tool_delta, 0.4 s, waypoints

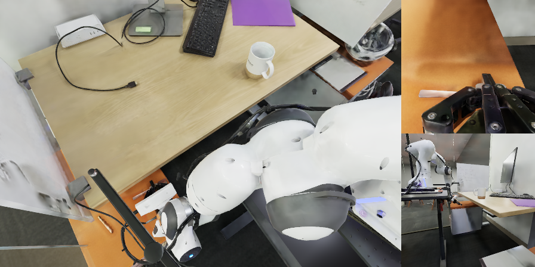R -187 883 212, -49 49 72, 83 2 55, 1. Camera 676, 1 89 45, 100 -1 0

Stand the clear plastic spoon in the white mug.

R483497459490499502499
